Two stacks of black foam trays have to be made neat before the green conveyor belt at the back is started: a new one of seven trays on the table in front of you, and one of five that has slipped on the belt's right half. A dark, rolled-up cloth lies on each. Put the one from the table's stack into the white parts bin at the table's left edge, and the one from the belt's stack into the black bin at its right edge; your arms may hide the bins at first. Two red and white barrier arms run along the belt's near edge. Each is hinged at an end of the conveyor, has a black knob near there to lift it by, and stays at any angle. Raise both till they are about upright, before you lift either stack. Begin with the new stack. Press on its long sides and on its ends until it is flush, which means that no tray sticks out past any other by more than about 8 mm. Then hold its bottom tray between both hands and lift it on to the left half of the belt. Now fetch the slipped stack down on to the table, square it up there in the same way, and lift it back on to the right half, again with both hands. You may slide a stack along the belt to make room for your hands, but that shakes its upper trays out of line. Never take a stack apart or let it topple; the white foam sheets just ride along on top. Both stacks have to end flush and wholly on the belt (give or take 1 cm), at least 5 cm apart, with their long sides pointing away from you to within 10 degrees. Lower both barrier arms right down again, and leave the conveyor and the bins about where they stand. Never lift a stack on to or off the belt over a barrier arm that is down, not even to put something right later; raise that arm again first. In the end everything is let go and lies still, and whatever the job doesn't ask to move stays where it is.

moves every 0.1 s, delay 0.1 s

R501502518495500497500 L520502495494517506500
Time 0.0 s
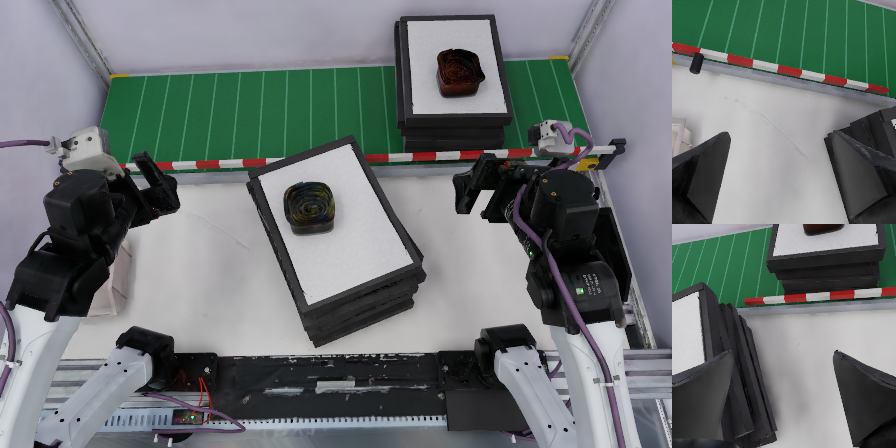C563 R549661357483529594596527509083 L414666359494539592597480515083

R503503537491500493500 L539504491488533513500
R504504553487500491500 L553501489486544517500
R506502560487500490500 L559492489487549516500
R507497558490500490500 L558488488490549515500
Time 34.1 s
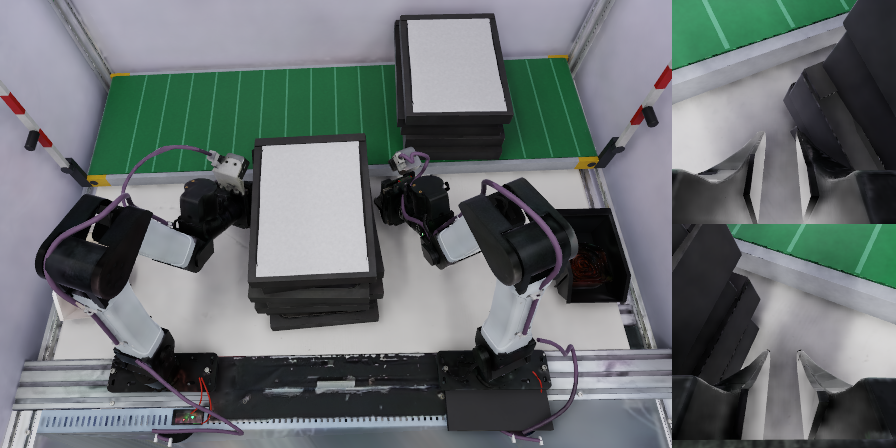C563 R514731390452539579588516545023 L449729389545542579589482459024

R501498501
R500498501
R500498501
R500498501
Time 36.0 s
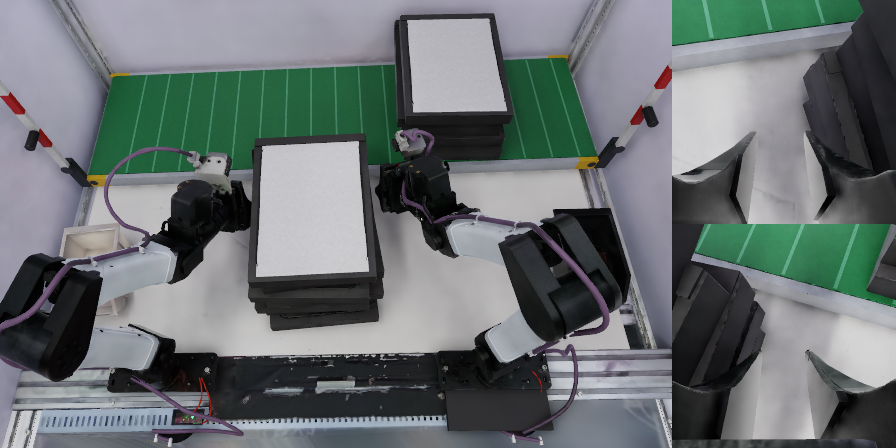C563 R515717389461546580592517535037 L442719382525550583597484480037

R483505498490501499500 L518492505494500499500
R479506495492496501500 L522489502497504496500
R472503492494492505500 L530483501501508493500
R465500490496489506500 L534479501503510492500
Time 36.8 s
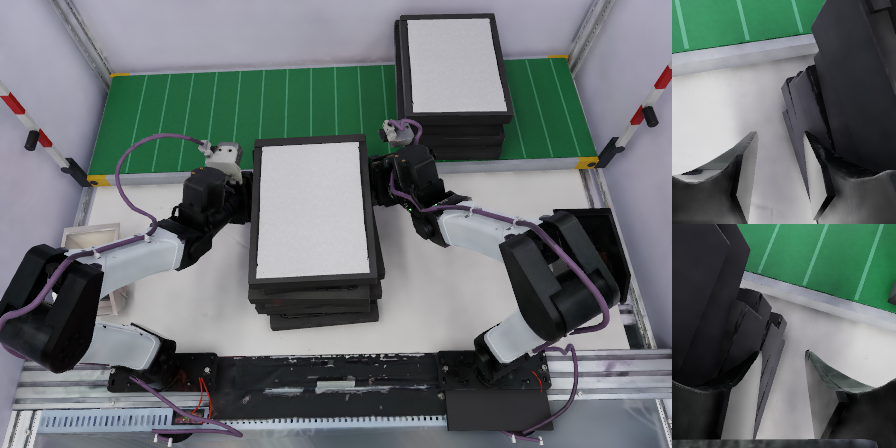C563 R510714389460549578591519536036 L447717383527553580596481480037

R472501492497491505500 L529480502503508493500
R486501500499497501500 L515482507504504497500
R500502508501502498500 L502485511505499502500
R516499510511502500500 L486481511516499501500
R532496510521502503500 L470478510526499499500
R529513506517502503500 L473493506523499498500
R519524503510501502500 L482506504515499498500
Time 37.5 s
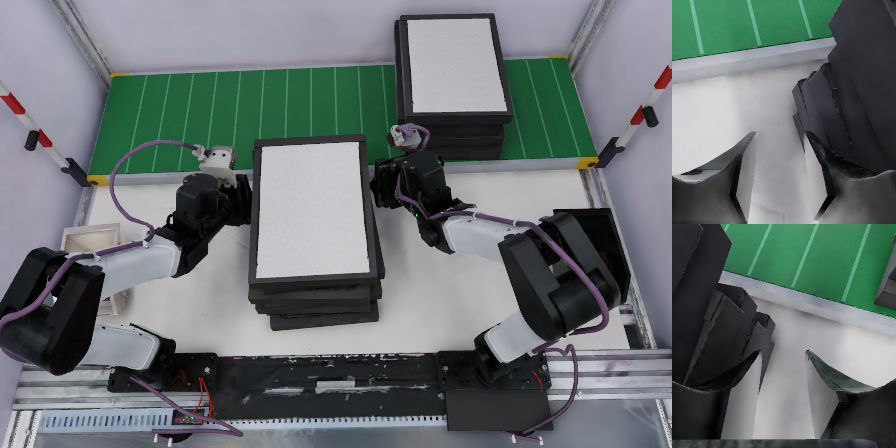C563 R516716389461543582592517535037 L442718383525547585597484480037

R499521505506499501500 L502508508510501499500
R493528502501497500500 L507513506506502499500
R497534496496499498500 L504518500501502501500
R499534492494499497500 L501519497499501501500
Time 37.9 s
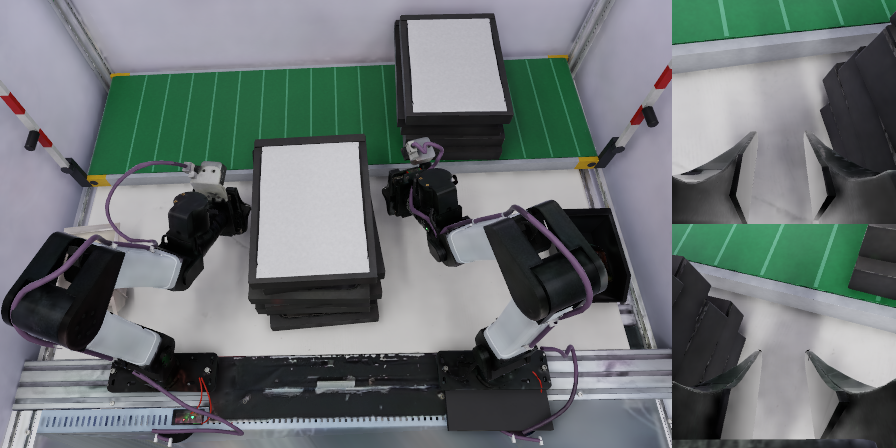C563 R520723390463538585593516533037 L438726383524543587597484481037

R493531491489500497500 L508515497494500502500
R486529489485500496500 L516515496489500502500
R478521491485499497500 L522507500489500501500
R476515496485500497500 L526500505489500500500
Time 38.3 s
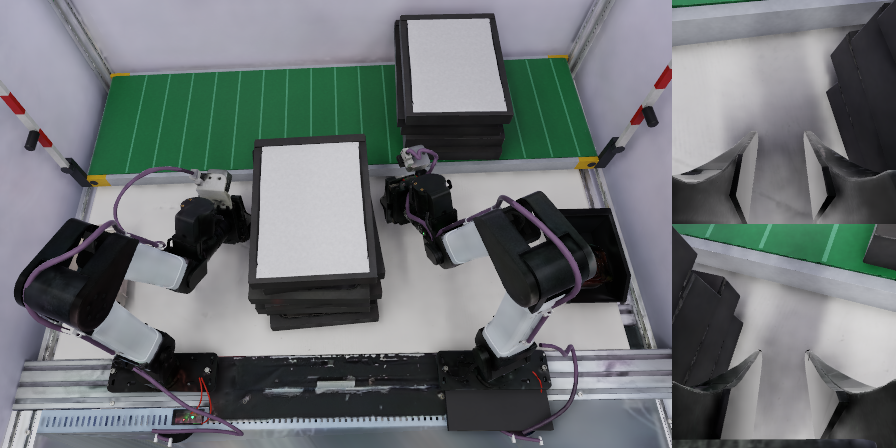C563 R517728388462544581593516534037 L439731381524549584597485481037

R479510499488500498500 L524494508492501499500
R482510499490500499500 L521494507494501498500
R472504493493494503500 L530486504499507494500
R461498488495487508500 L542477502503513489500
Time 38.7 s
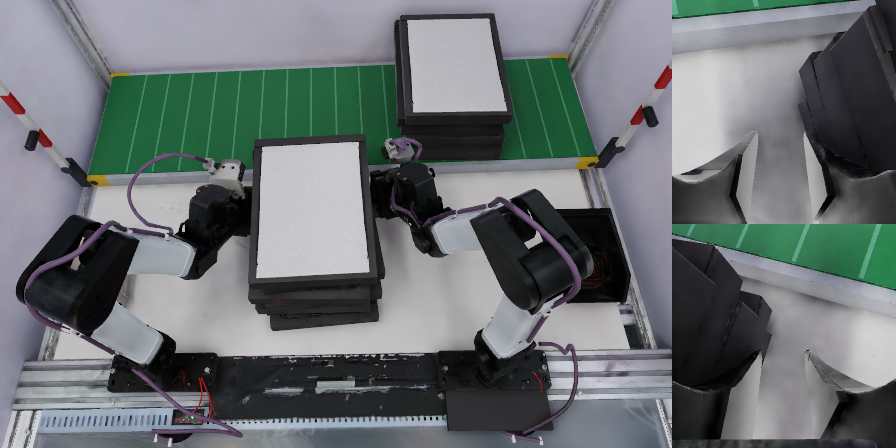C563 R510726389460547578591519536037 L446730383526552581596482481037

R454493485497484510500 L550471501505517487500
R444487482498480513500 L559464502507520484500
R447489483498481512500 L556466502507518485500
R449490484498482511500 L553468502506517486500
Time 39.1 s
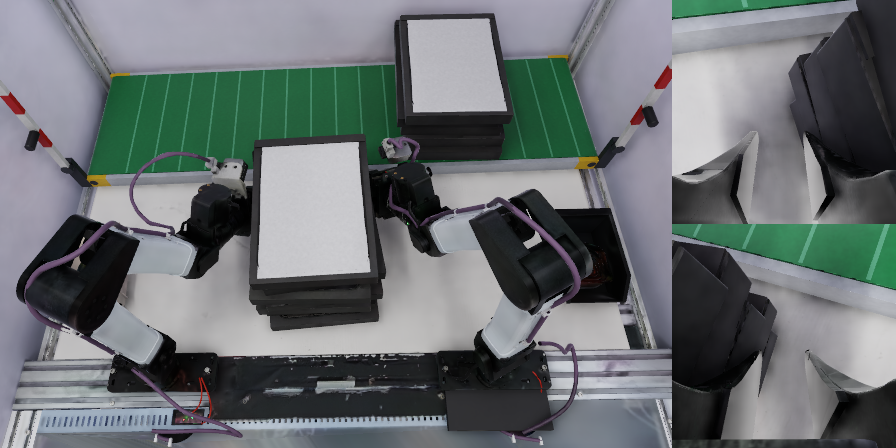C563 R510726389459548578591519536036 L447729383528552580596481479036

R452492485497483510500 L549470503505515488500
R455494486497485508500 L546472503505514489500
R480506492495494501500 L522487503501506497500
R506519497494503494500 L497502503498498505500
R523515497494503495500 L480498500499497504500
R540511496494503497500 L464493497500497502500
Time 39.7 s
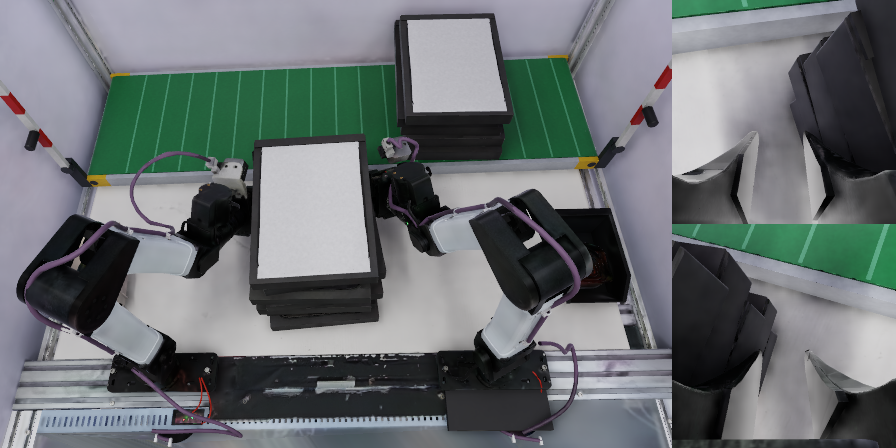C563 R510726389460548578591519536036 L447730383528553580596481479037

R535510494495502497500 L469492496
R523507493496501498500 L480492495
R501506492497497498500 L500496496499504501500
R494510490496496498500 L505502494498505502500
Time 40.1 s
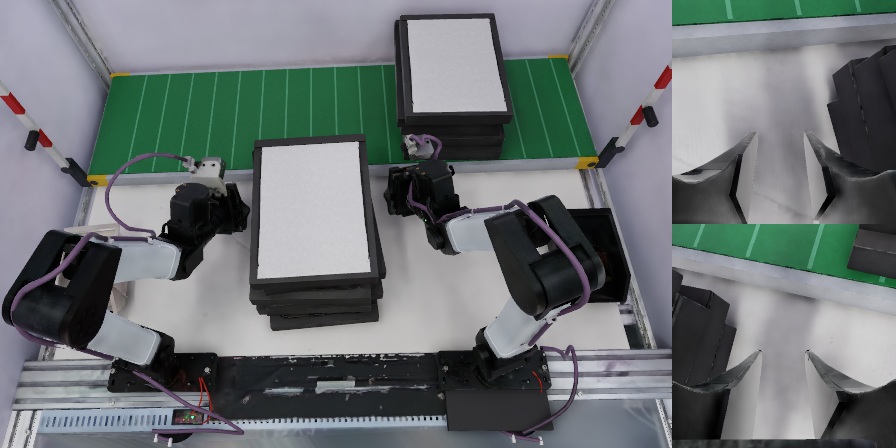C563 R521726391465549580594519530037 L437727383523552583597481485037

R495510491496496498500 L505502495498504502500
R496510491495497498500 L505501496498503502500
R497510492496497498500 L503500497
R499508494496499499500 L503498498
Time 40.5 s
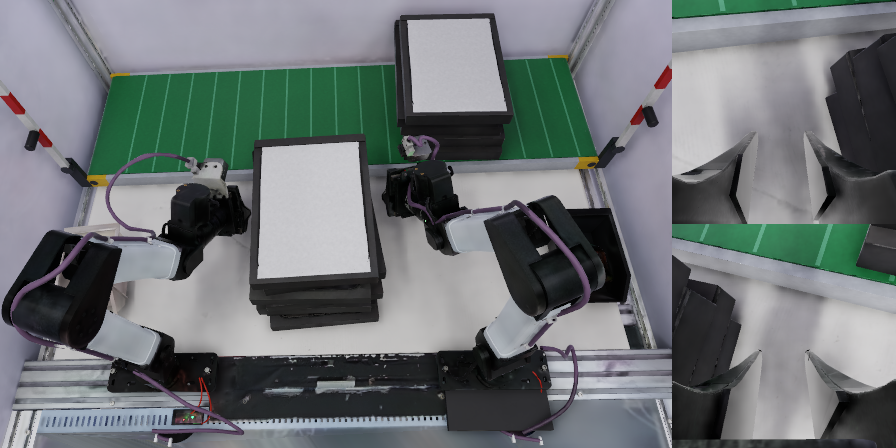C563 R519727389463551578593518532037 L438729382524554581597482483037

R500505497 L503495501
R500504498 L502494503
R500503499 L501495504
L501496504
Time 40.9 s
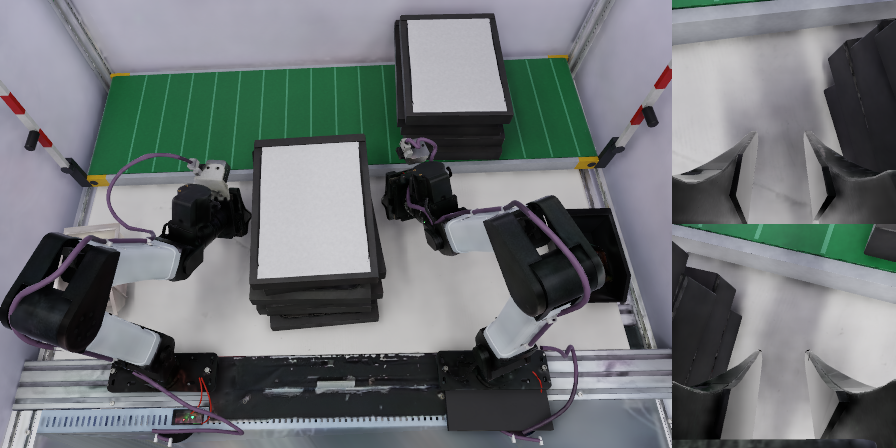C563 R519728388463553576593518532037 L438729381524555580597483482037

L501496504
L501496504
L501496504
L501497503
L500499502
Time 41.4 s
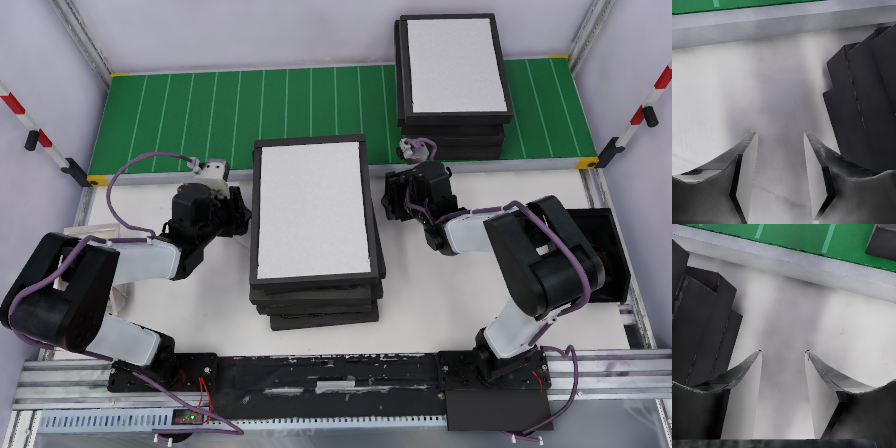C563 R519728388463553576593518532037 L438728382524555580597483482037

hold
hold
hold
R500499501
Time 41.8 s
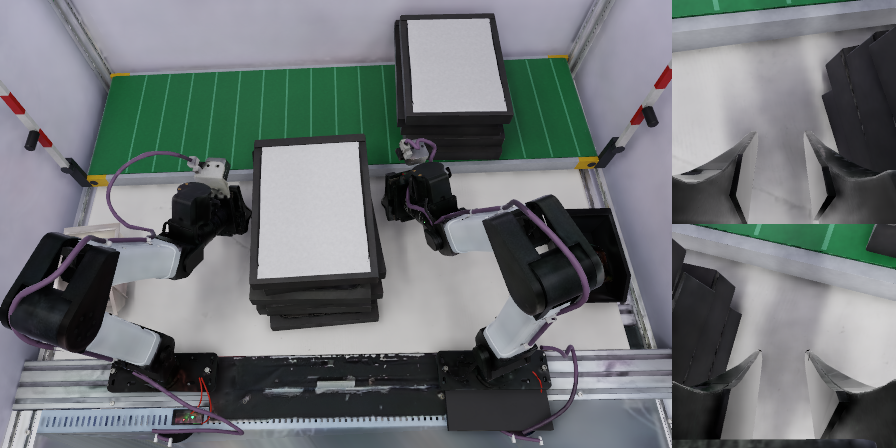C563 R519729388463553576593518532037 L438728382525554580597483482037

R500498501
R505500475495501499500 L496505472493497501500
R511503449489503497500 L492509443486495503500
R514499429487503496500 L490507422484494504500
R515490426488504496500 L485510411482493505500
R517489428489506495500 L480516412481490507500
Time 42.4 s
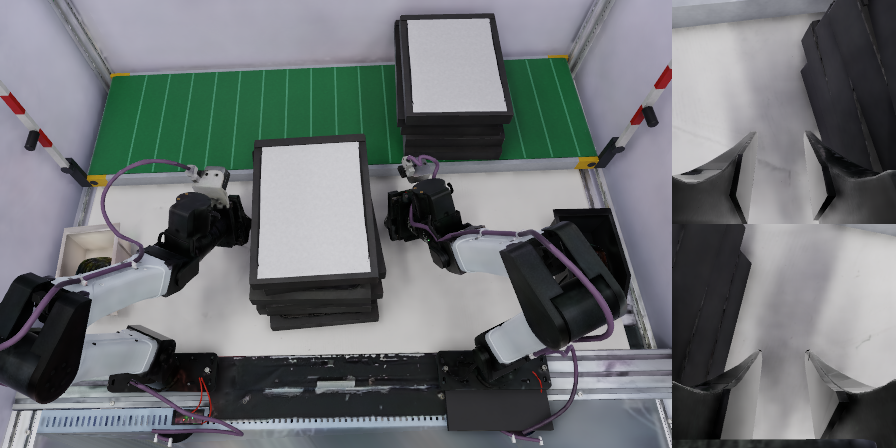C563 R520729373463559571593520532037 L441722371527555579596481481037

R521496427487507494500 L476522414479488509500
R521498428488506494500 L479519419482490508500
R520496432490506495500 L482515425485491507500
R509496452492505496500 L491511447488493505500
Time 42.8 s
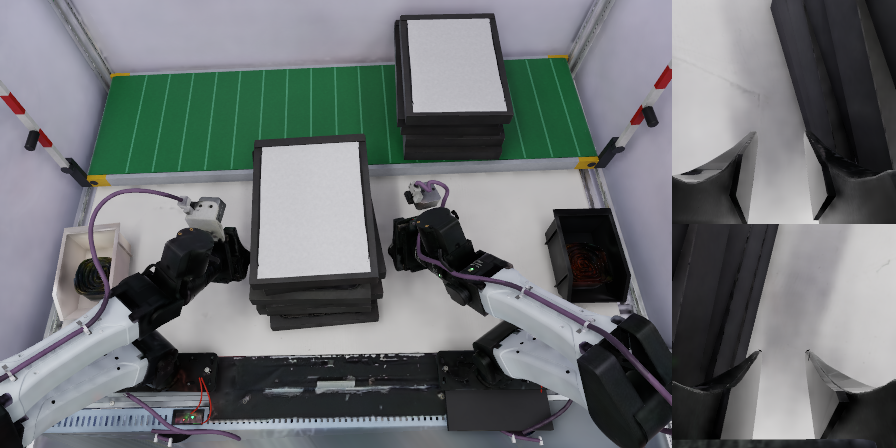C563 R521721353462561569592522531037 L444717349529559575595477481037

R500498471493505497500 L501506471491494503500
R497503485491506495500 L503505488491491504500
R493499490492506495500 L506504493492492504500
R487488493495505498500 L509502491492494504500
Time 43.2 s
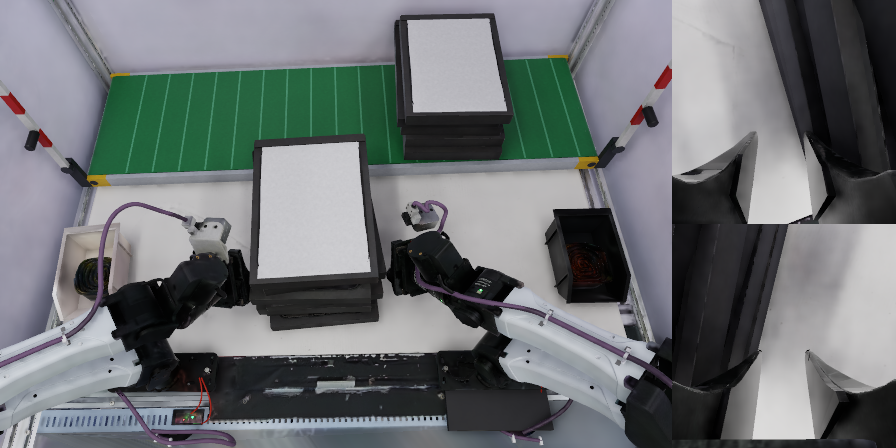C563 R519722342462567564592523530037 L448716338530565570595475482037

R485483493497504500500 L510500491493495503500
R487484496498503501500 L512499492494497500500
R486485498499502502500 L514498493496498498500
R476477500501498510500 L524489496498501490500
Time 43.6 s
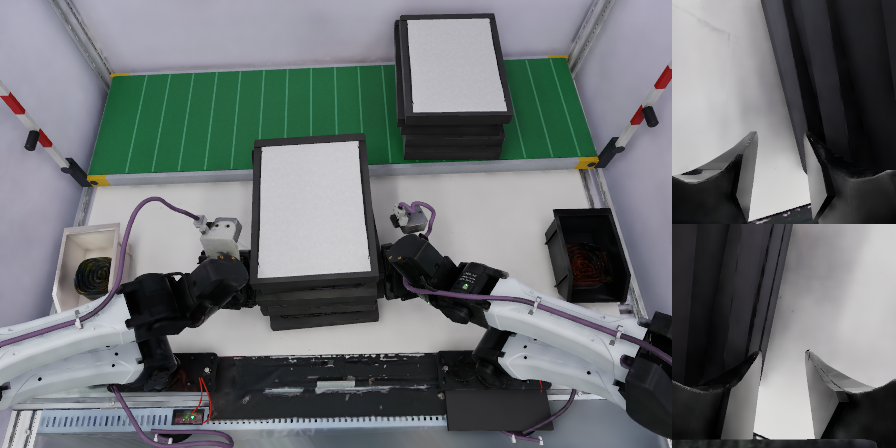C563 R516721339467572561594520527037 L450716336524569568597480486037

R465469501502494516500 L535481497499504483500
R459463501503491521500 L542475498500506478500
R452458501504490524500 L549469499500506474500
R455460501504491522500 L546472499500506476500
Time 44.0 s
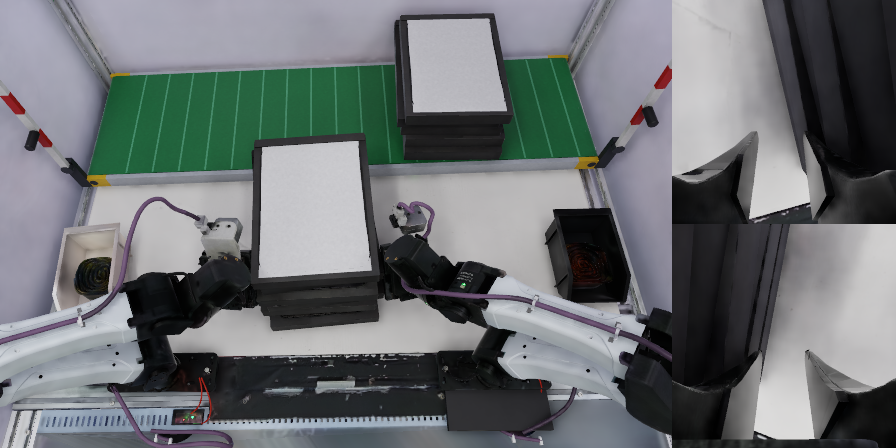C563 R516721339468572561595520526036 L450716336523570568597480487036

R458461502504491521500 L543475498499506478500
R469467503504493516500 L533480498500505484500
R472469503504494514500 L529483498500505487500
R486478503504494506500 L511494497500505496500
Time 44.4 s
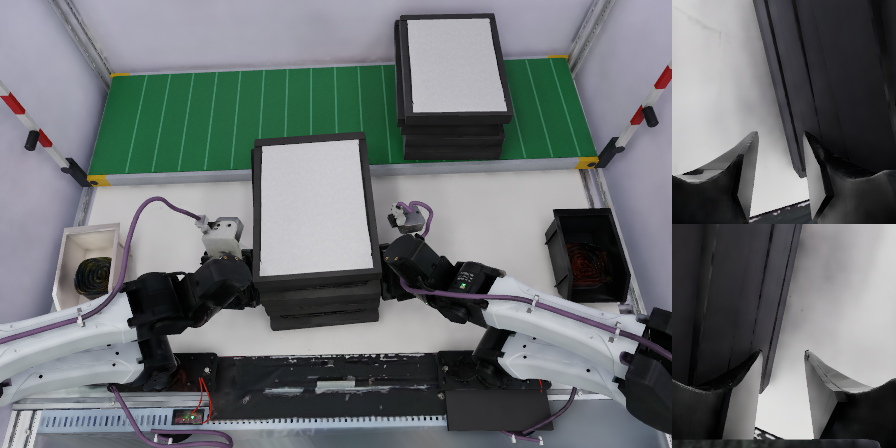C563 R514720338465572560594523527036 L452715336526569567596476487036

R500487505504495499500 L494504496499505506500
R512487520512495502500 L481506507506506504500
R523486536520495505500 L468508520513506501500
R521501532514497506500 L471520519508502499500
R512518519504498503500 L481534512500500499500
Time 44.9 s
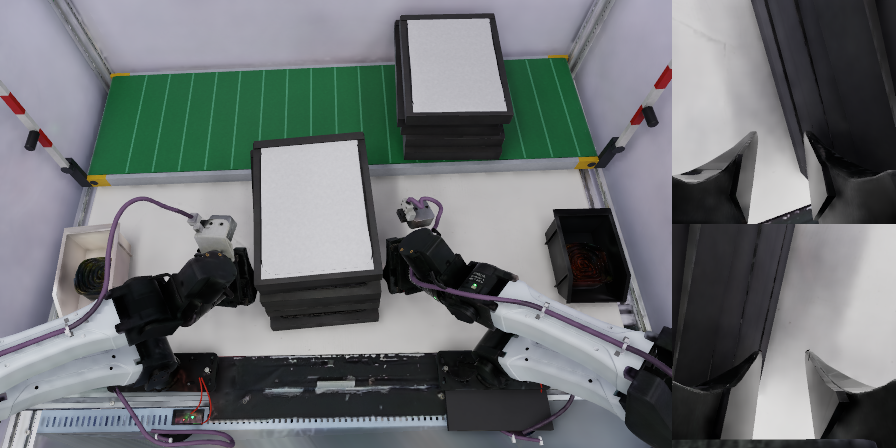C563 R519719344463566566593524528037 L447714339530563571595473483037

R498524506496496500500 L496541502492503503500
R496528501493496499500 L497546497489503505500
R501521501494498498500 L491540496490500505500
R504514502497499499500 L489533495492499505500
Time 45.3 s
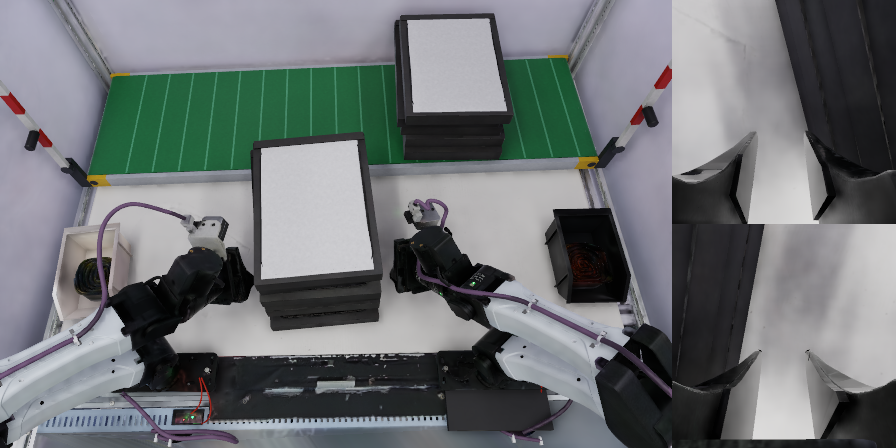C563 R522729345464570561593524527037 L445723341530567568595473484037

R502505504 L490525495494499505500
R502502503 L491520496496499504500
R501499503 L492516496497500504500
R501498503 L491515496498499504500
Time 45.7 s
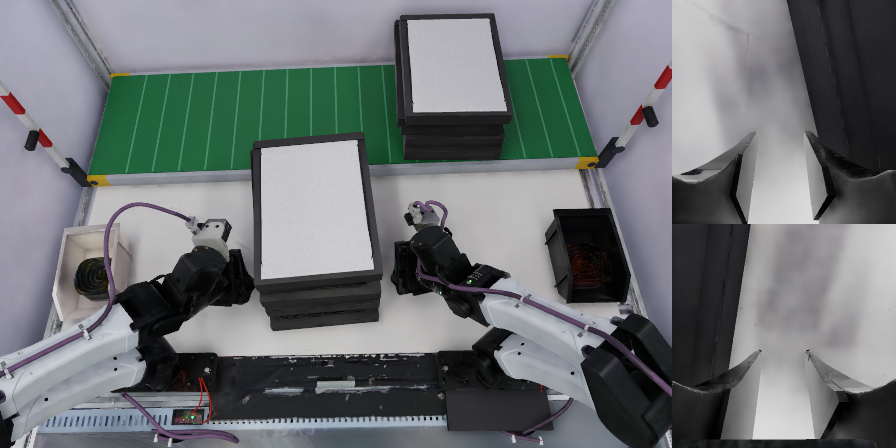C563 R522732345464573559593525526037 L444726341529570566595473485037

R501498503 L490515496498499504500
R502498503 L490515496498499504500
R501498502 L491513496498499504500
R501499502 L494507499499499503500
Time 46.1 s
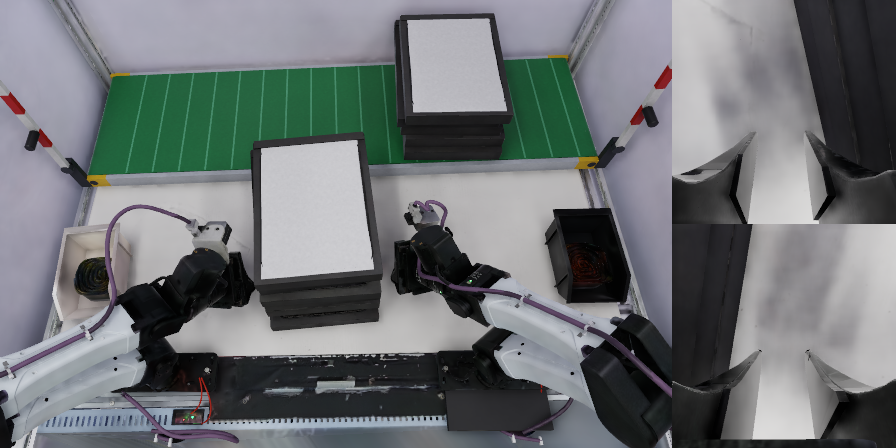C563 R522732345464572559593525527037 L443729340529571565596474486037

L497503500
L498502500
L498501501
hold
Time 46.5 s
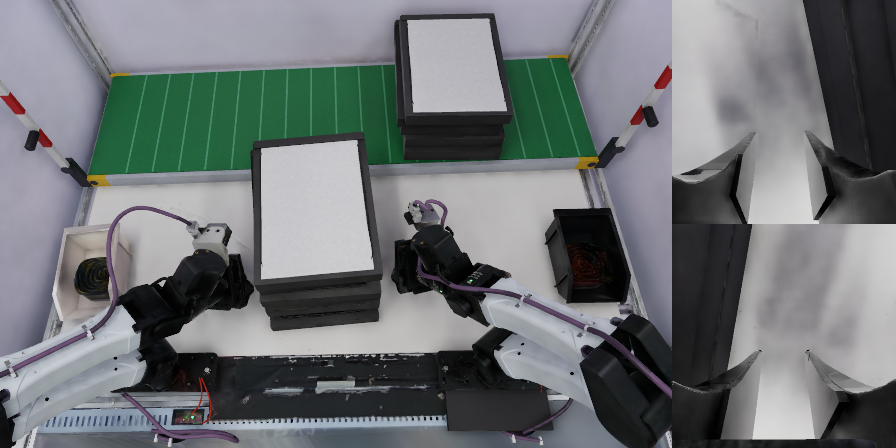C563 R522732345464572560593524528037 L442730340528572564596476486037

hold
hold
hold
hold
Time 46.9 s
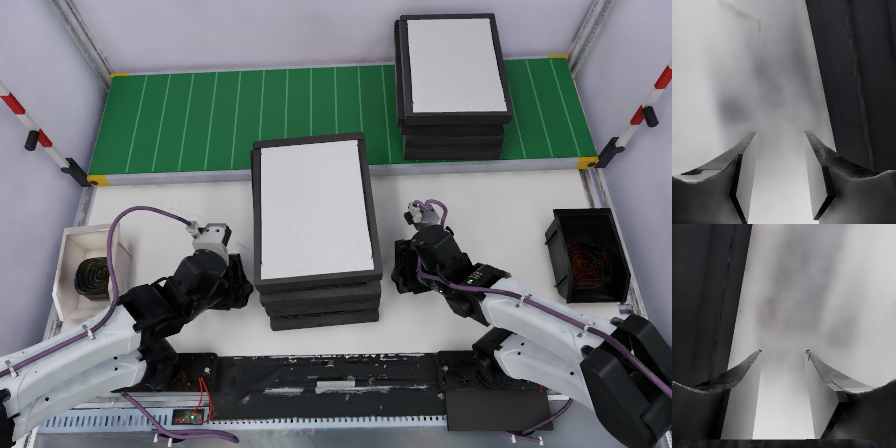C563 R522732345464572560593524528037 L442730340527572564596476486037

R496501496497503500500 L506501498498498499500
R492503492495504500500 L511502496496496498500
R487503488493504499500 L518501492494497498500
R484501486492504498500 L524496490494498496500
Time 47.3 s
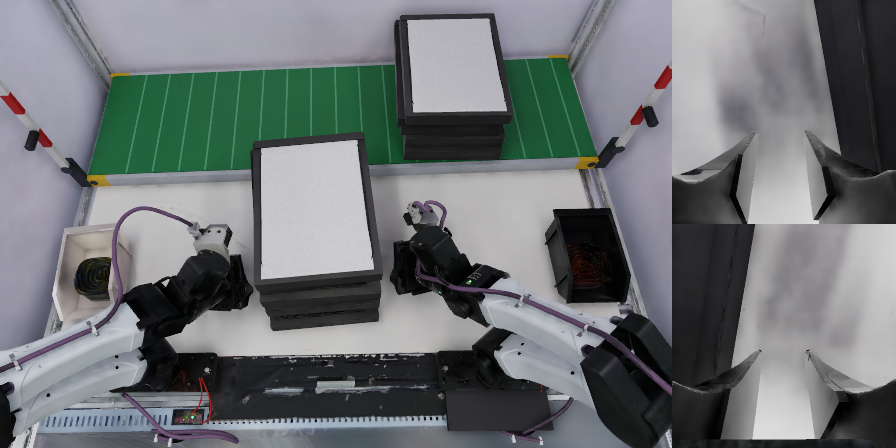C563 R521732344463572558593525527037 L442732339524574562597479488037

R482497489492504498500 L529487493496498494500
R481492492494504499500 L530484494496498494500
R483492495496503500500 L528484496497499494500
R486493495497502500500 L525484498498500494500
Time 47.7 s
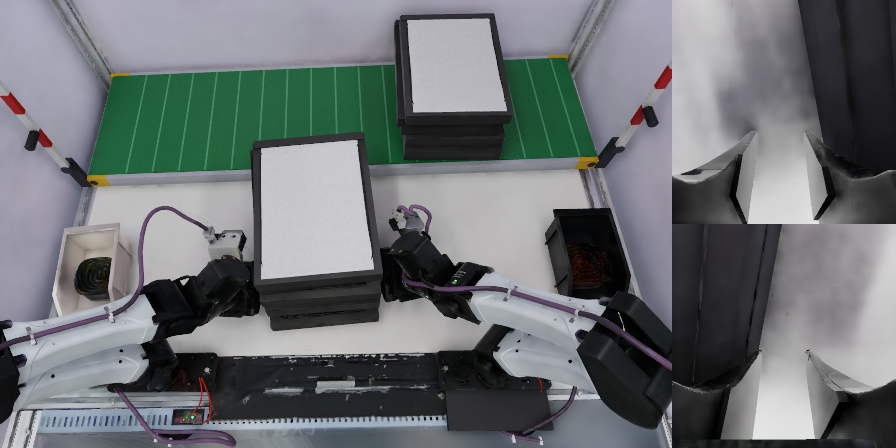C563 R515732340463576553592527527037 L448733335524578557597478489037

R475481500500499508500 L537470503501502484500
R459467503502494517500 L552455508505505474500
R449457505504491523500 L561444510507507468500
R439447506506488529500 L573432513509508462500
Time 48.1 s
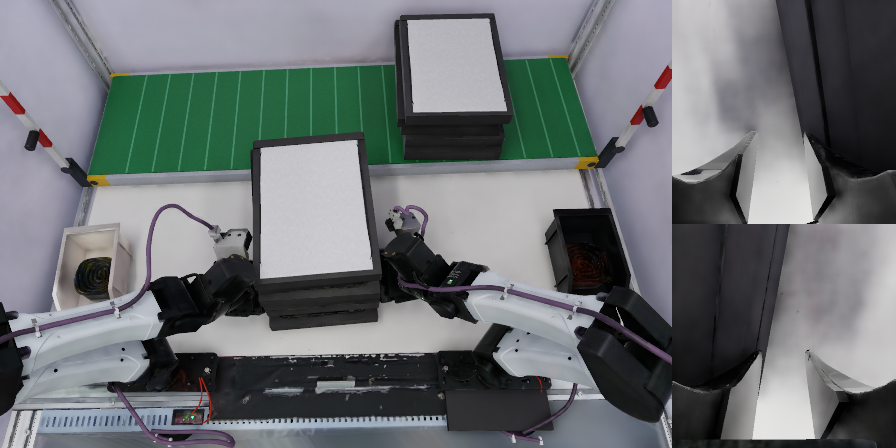C563 R514732339463577553593527525037 L451732335526578556596476490037

R443450506506489526500 L568436512509508465500
R446453506506490524500 L564440511508508467500
R451458505505491521500 L558446510507507471500
R456462504504492518500 L552451509506506475500
R483482501501495505500 L522473502502505490500
R510501497498499492500 L492496495499503505500
R523502500496499491500 L484494499498505505500
R536503503494500489500 L478493502497508504500
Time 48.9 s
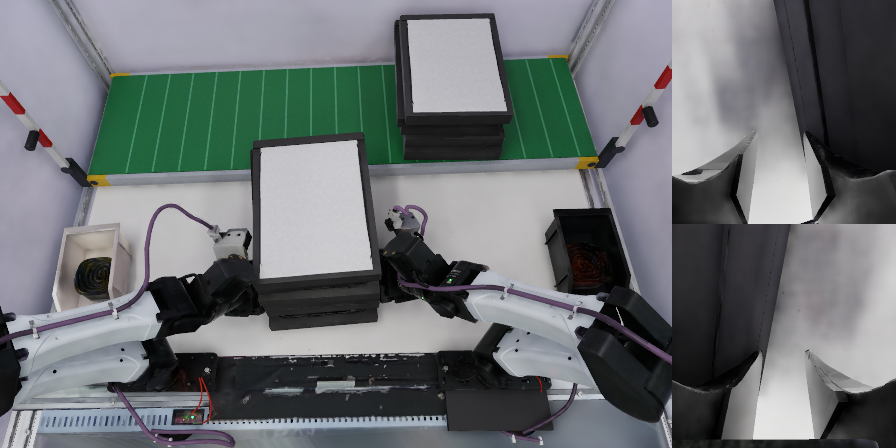C563 R514732339463577552593527525036 L451732335526578556596475489037

R551486493493504482500 L476473515497506501500
R558469479492506475500 L478456523497505498500
R551453466495500473500 L484439530498505495500
R550450461498496472500 L490428535500505492500
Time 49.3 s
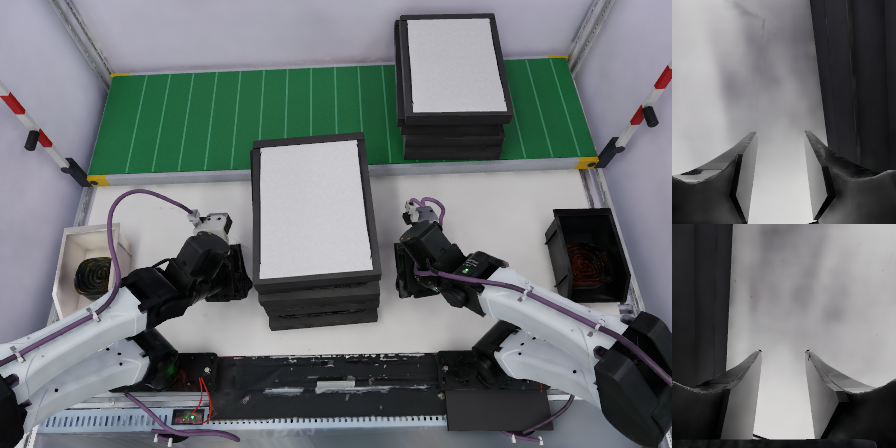C563 R525726339475583551596517520037 L441725343523579557597476493037

R547461453500487471500 L494428535500505491500
R545469451502481470500 L497432533498506491500
R534476453505471473500 L503435534498506490500
R525478458508466476500 L507438535498506489500
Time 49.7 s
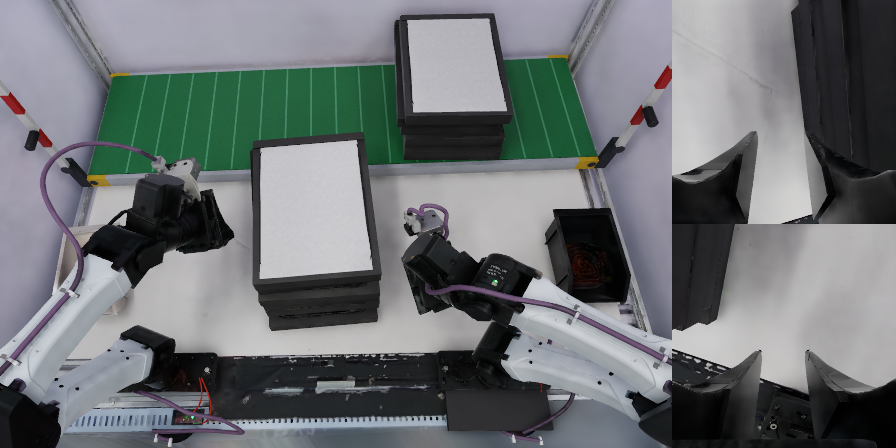C563 R531712327479584550592500538037 L436702359526574562595469497037

R514485464511460480500 L513443535498507489500
R505488468512456483500 L517443537500507488500
R496493472513454486508 L523449537500508489508
R489495474513452489508 L526455537500508489508
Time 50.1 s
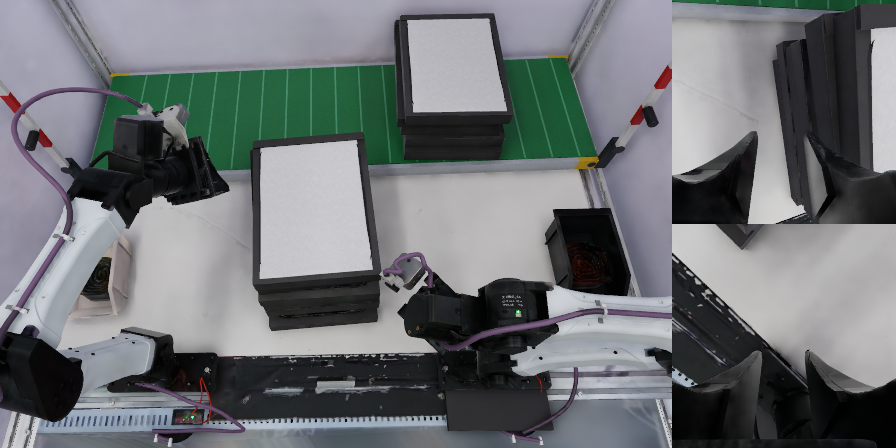C563 R530709311467584543562485577038 L437687374532571562592462496038

R479496475514450492512 L531461536499510489511
R470499474515448494507 L534464536499510488506
R460502476516446495511 L538471534497511487510
R455505477517444495507 L542477532496512487507
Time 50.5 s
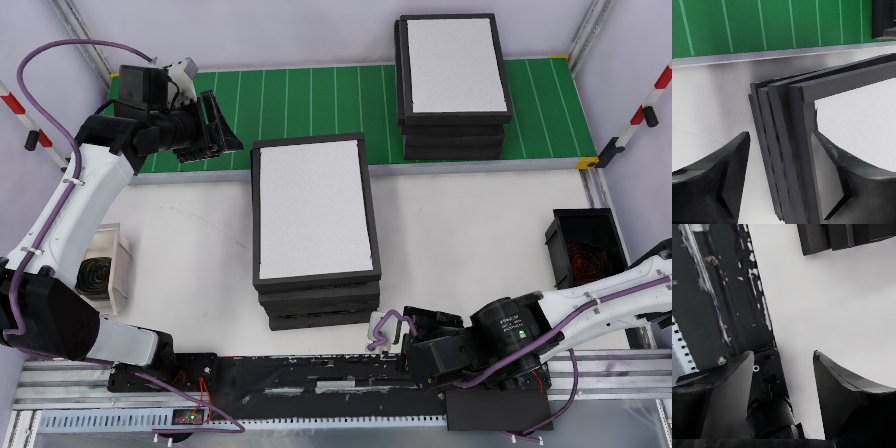C563 R524709301452582530514474595051 L443678389540569561589456491051

R451508482519444495511 L546487529492513485511
R448508484521443495507 L548494527489514484507
R444508489523443496511 L550506522485514482511
R441508493524443497507 L551515518481514481507
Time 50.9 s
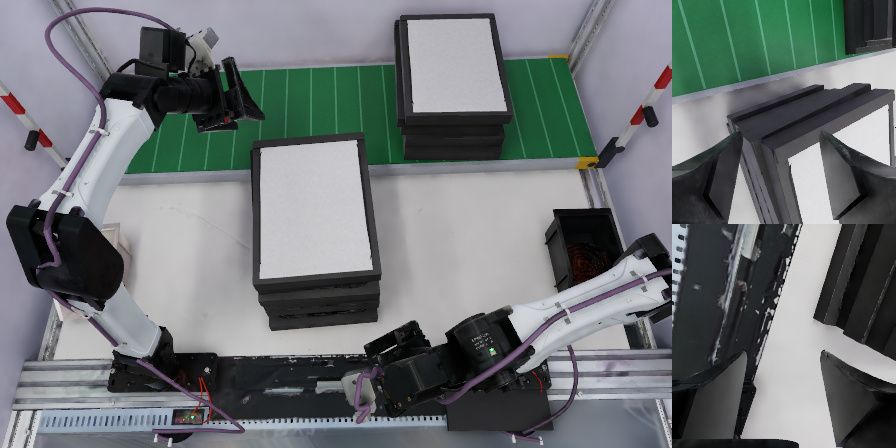C563 R513711296446582518470461587062 L451677402549568555585449487062

R438508499525444498511 L551525511477513481511
R437508501525444499507 L552530507475512481507
R435509506523446501512 L554536496474511482511
R435511510522447502508 L556539488473511484507
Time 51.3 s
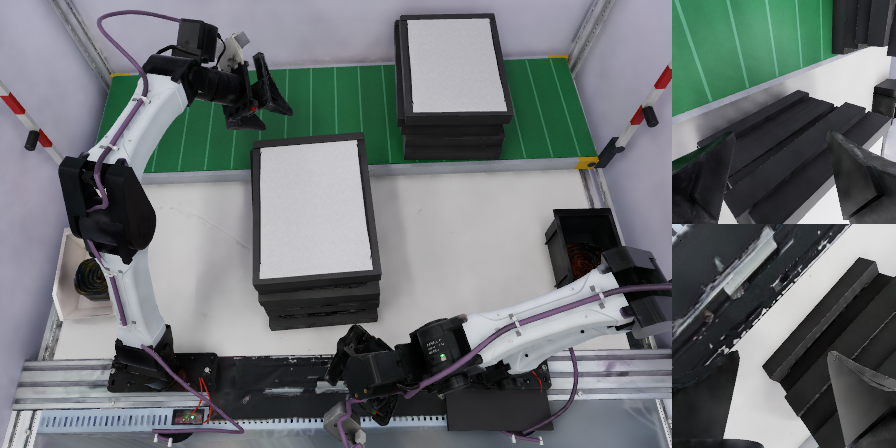C563 R496717297445584507428449546075 L463693414563569535576435493076

R439513515518454503506 L556536480475510487505
R443513516515460503500 L555532479478509489500
R460517515509472501500 L546525476482507491500
R474519514504482498500 L538518476486506493500
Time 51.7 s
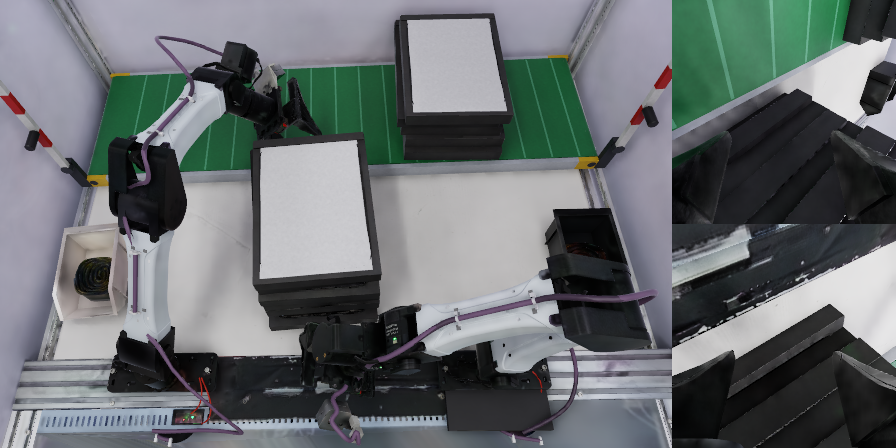C563 R482726304448585500415448508081 L476712411569571514571430504082

R483510507501489499500 L526503483492504493500
R488502501500493500500 L518493488495503493500
R489495496499495502500 L513490490496503494500
R490493495499497502500 L512490489496503494500
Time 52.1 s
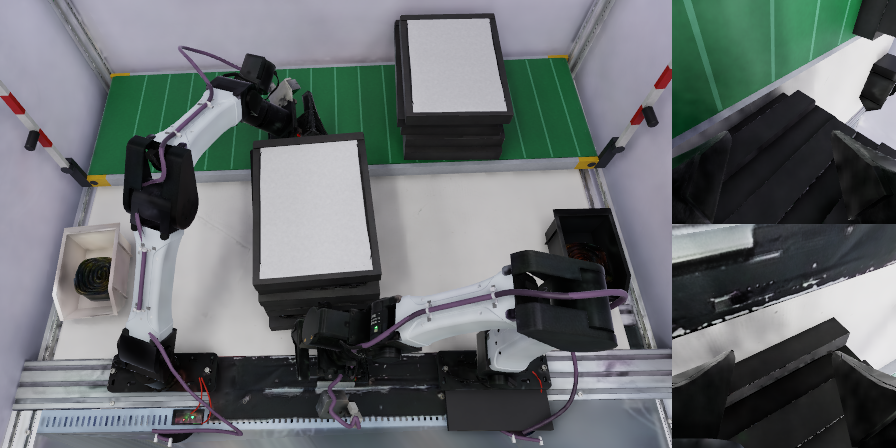C563 R479731308450587497413450498081 L481717409570571509571430506082

R492494496 L511490489495503494500
R493495496 L511490489496503494500
R495496496 L510491490496503495500
R499500497 L508493492497502496500
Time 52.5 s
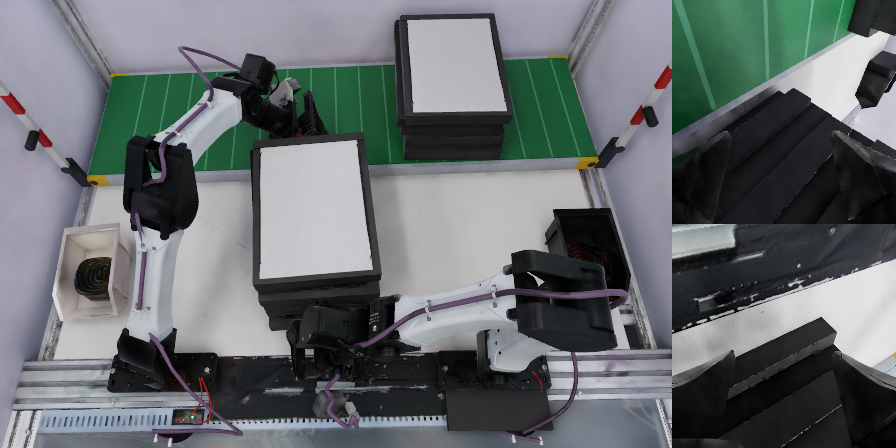C563 R477729308448585496415448496081 L482716408572569508569428507082

R502503498 L506495494498502498500
R504505499 L502497497
R504504499 L499498499
R503502500 L498498500
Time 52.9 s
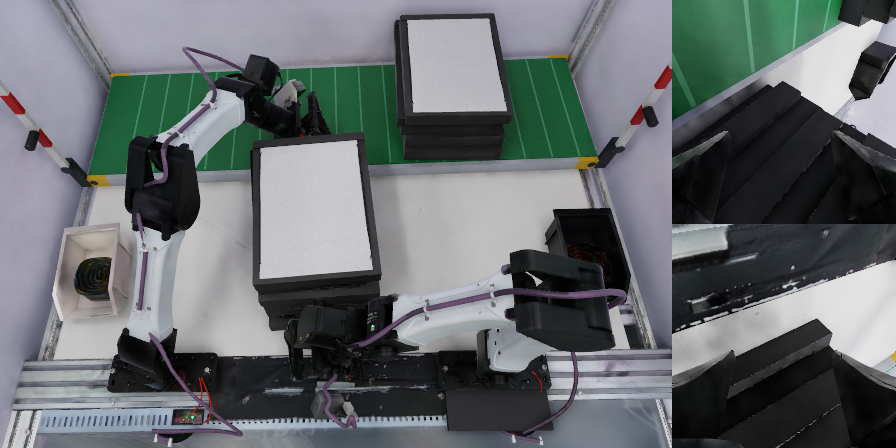C563 R476729307448585496415448497081 L485715406574567505567426507082

R502501500 L499499502
L499498502
L499498503
L499499503
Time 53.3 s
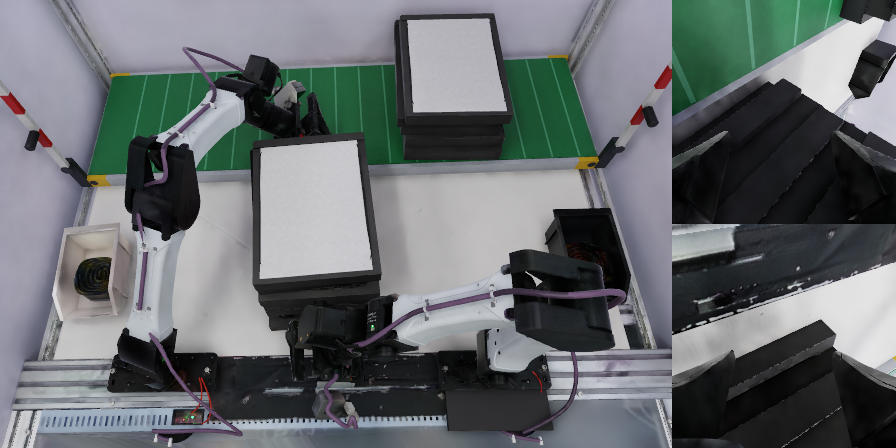C563 R477729307449586496414449497081 L484715406574567504567426508082

L499499503
L499500502
hold
L499502500
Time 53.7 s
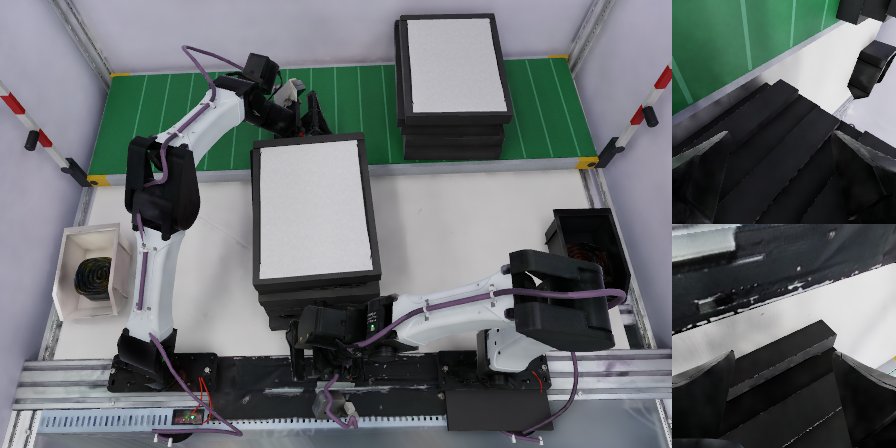C563 R477729307449586496414449497081 L485714406574567504567426507082

L499502500
R498501508500498501500 L501507496503499499500
R496502517500496501500 L503512492506499498500
R496501522500497500500 L502511482504499499500
R496499525 L502497478503499499500
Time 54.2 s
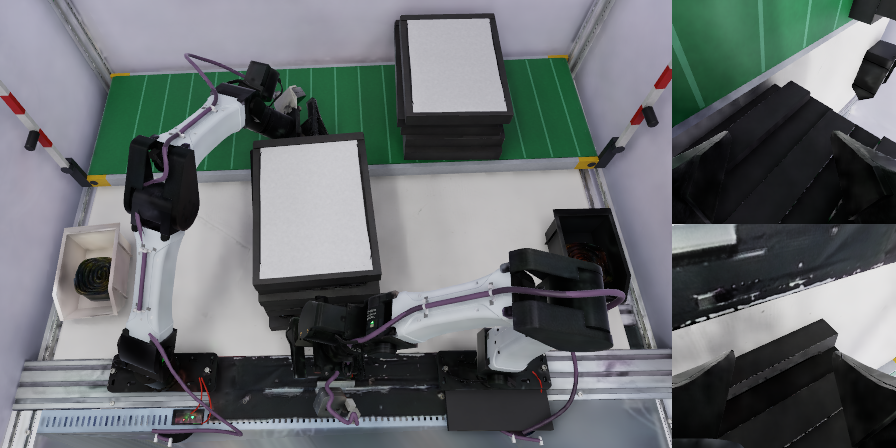C563 R477730310449586495414449496081 L484720403573568503567427509082

R496497520501499501500 L504480481504499499500
R497497517502500501500 L504478476500500499500
R496493528509505503500 L506480462489502498500
R495488539515509504500 L507484449479504498500
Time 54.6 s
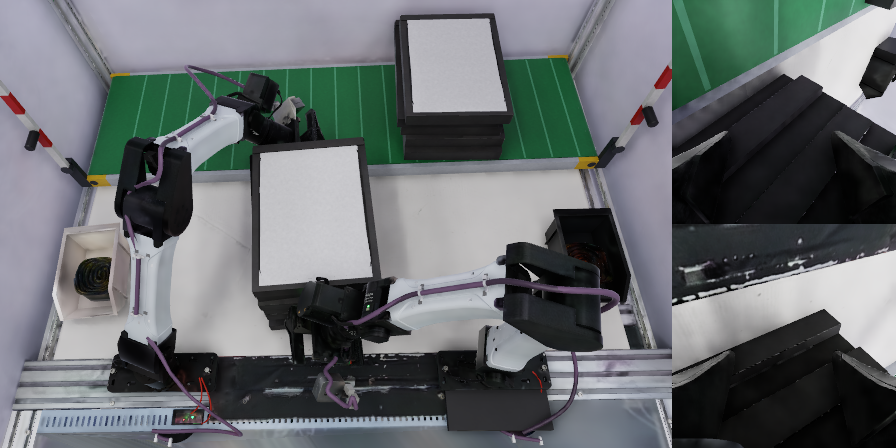C563 R476730313450586491414449496081 L483721400573568505568427507082

R494484548518513505500 L510486439473506498500
R492480556521515507500 L512486430469507497500
R492478562523516507500 L512487448477506497500
R492476570525517508500 L511488462483505497500
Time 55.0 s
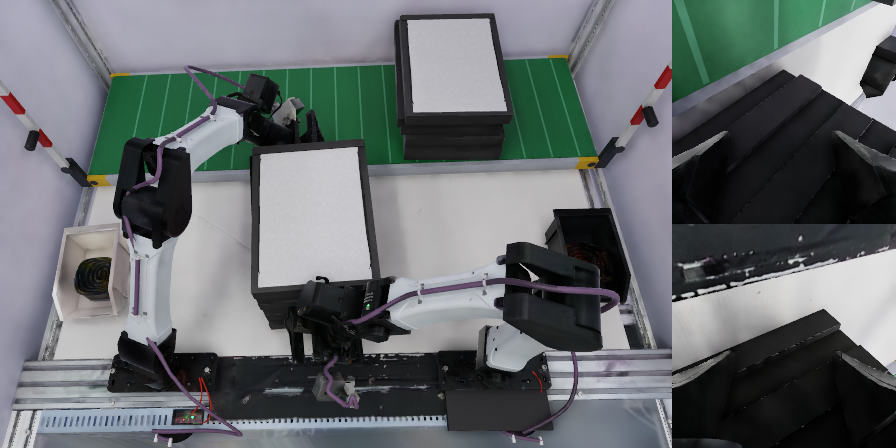C563 R476730314449586492414449496082 L483721398572569504568428509082

R493480562521515507500 L510488468486505497500
R494482557518514506500 L511489468487505497500
R498493525507508502500 L507491485494503498500
R502504496496502499500 L502494503503501498500
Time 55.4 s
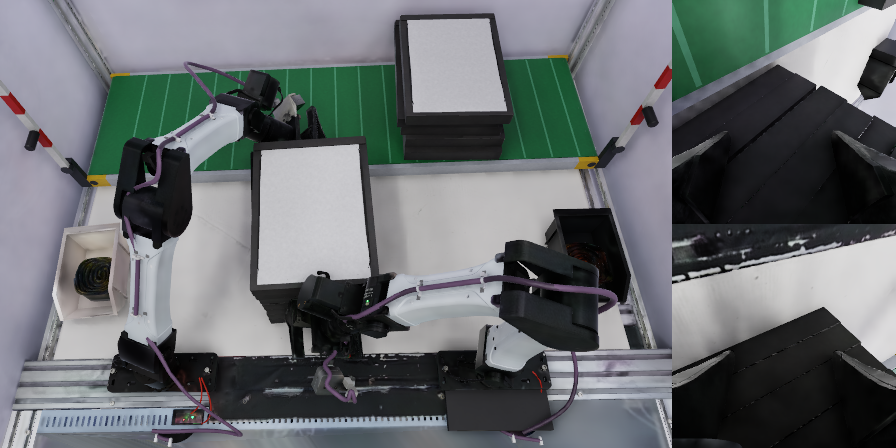C563 R476730316449586494414449495082 L484719400572569506568427507082

R505502485497501498500 L501491512501501498500
R508500475499501496500 L499489519499501499500
R528489481500501498500 L500490517
R546478492502502501500 L498496507497501499500
